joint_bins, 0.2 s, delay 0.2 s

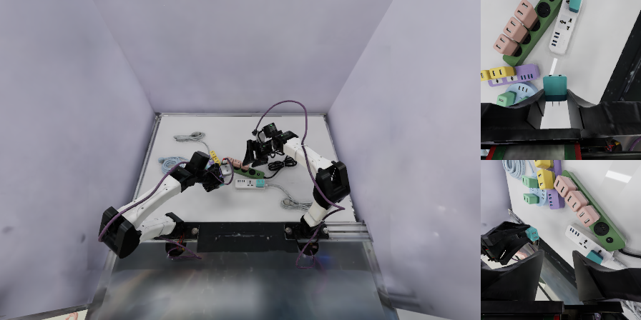R joints 28 98 79 -43 -34 25, 283 -36 164, 9 68 -73, 24 -73 -64, 54. L joints -35 64 46 -35 20 31, 202 116 129, 26 -59 -76, -94 -33 -7, 41. Camera -167 11 944, 52 -1 -86, -1 -100 0

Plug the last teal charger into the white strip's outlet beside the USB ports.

126 129 119 147 112 130 161 122 129 120 154 119 120 0
